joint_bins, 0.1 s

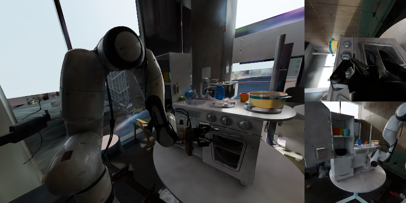R joints -31 14 15 -145 -135 105 70, 509 -318 331, 50 -86 -5, -5 3 -100, 61. Camera -75 -370 681, 75 61 -24, 60 -79 -11

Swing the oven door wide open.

128 128 128 128 128 128 128 179
